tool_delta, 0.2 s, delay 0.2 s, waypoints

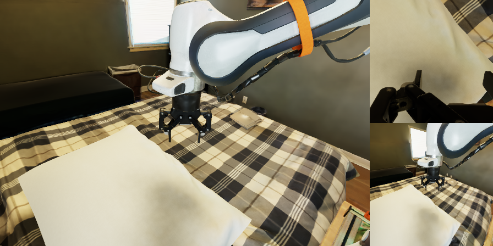R 14 325 433, 0 100 0, 100 0 3, 81. Camera 768, 3 52 85, 100 -5 0

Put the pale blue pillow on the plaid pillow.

R500501500501500499499
